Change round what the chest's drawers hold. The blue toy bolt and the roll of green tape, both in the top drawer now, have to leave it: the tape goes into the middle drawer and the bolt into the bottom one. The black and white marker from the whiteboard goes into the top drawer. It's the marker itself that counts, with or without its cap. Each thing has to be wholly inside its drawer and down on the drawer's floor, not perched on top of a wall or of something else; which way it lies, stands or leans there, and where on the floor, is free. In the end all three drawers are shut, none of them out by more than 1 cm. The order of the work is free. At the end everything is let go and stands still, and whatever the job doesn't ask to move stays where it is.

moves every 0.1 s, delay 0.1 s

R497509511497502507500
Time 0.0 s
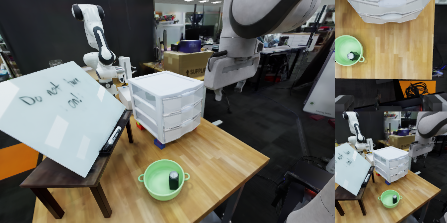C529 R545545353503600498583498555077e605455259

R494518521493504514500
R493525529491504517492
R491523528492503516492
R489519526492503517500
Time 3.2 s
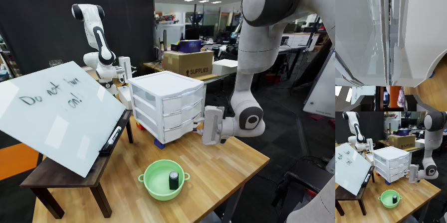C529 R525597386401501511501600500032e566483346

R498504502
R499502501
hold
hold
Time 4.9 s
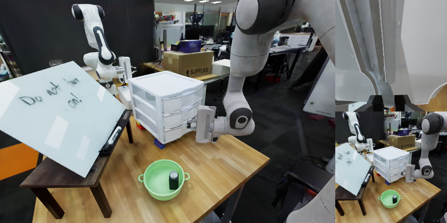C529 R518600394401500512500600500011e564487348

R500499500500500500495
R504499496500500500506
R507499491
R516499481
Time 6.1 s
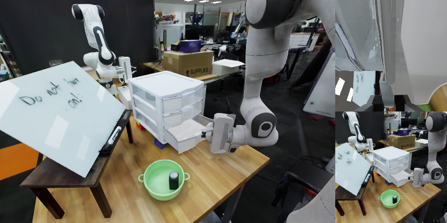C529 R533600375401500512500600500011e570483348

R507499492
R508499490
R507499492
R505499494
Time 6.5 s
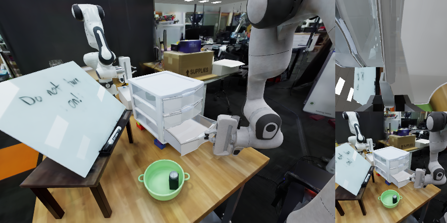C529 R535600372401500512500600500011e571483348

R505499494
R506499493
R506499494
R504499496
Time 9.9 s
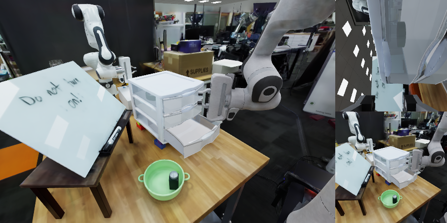C529 R527561385401500512500600500031e580457318

R493499507
R495499505
R495500504
R494499505
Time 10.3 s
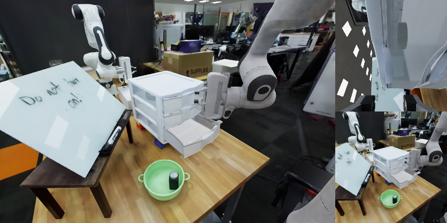C529 R524560387401500512500600500031e579458319

R494499505
R497499503
hold
hold
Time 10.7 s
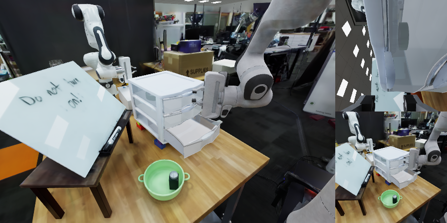C529 R522560389401500511500600500031e578458319

hold
R495500509
R488500517
R487501516
R492501509
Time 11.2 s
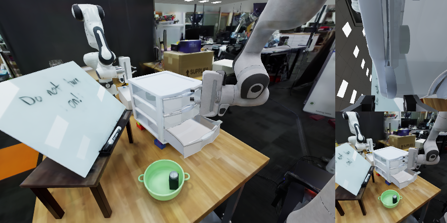C529 R519560393401500512500600500031e577459321

R500500502500500500495
R501499501500500500495
R500500500500500500493
R500500500500500500493
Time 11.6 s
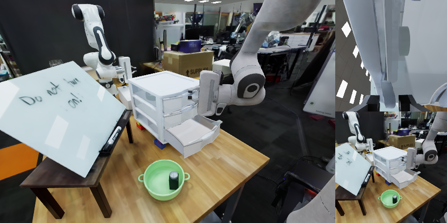C529 R518560394401500512500600500023e576460322

R500500500500500500493
R500499500500500500495
R500499500500500500494
R500499500500500500495
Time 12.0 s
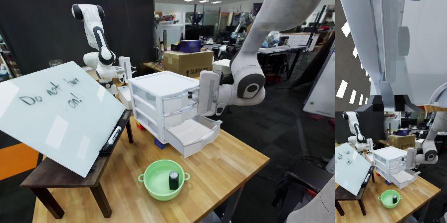C529 R518560394401500512500600500011e576460322

R500499500500500500495
R500499500500500500495
R504499495500500500506
R507499491
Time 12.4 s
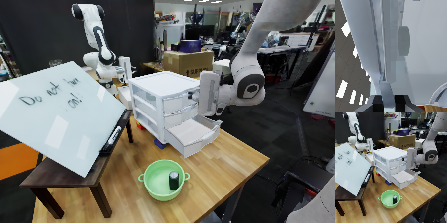C529 R518561394401501512500600500011e576460322

R516499480
R522499473
R525499469
R525499470
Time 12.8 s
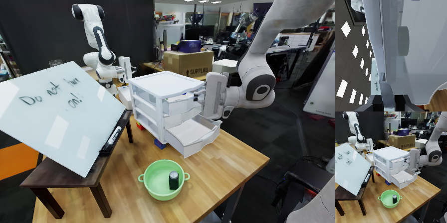C529 R523561388401501512501600499011e579458319

R523499472
R524499472
R524499471
R524499471
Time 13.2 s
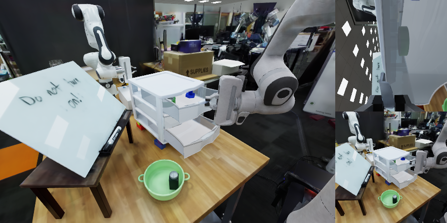C529 R534561374401501512501600499011e585454312

R524499472
R524499472
R524499471
R522499473
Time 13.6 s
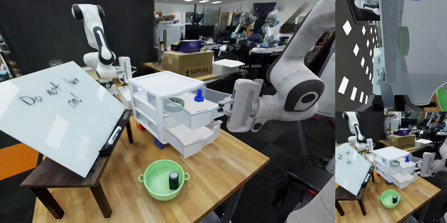C529 R543561363401501512501600499011e591452305

R514498483
R511498487
R510499488
R512500485
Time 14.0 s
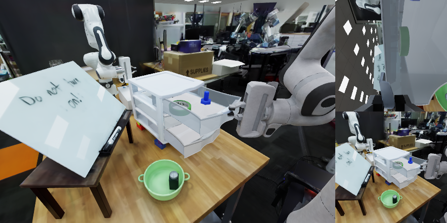C529 R549561355401501512501600499011e595451300

R509499488
R507499491
R506499493
R506499493
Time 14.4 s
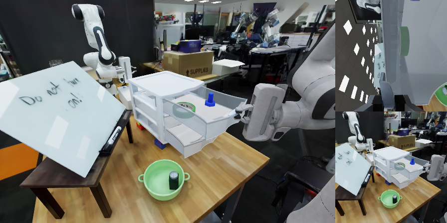C529 R552561351401501512501600499011e597451297

R505499494
R505499494
R505499494
R503499496
